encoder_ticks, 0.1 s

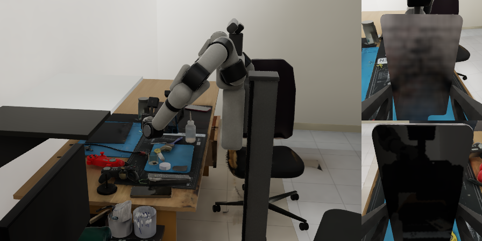R joints -45 72 -79 -128 32 -4 -30, 275 0 159, -2 88 -47, 100 1 -3, 76. L joints -64 63 -99 -93 59 -47 -61, 299 93 195, -18 -96 -20, -98 19 1, 68. Camera -39 1790 824, 13 -93 -34, -99 -14 0
1537,2863,1154,590,2409,2003,1707,76,1321,2767,918,994,2716,1517,1353,68

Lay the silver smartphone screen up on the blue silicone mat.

1454,2791,1099,515,2368,2279,1783,60,1254,2771,940,1062,2643,1544,1222,55
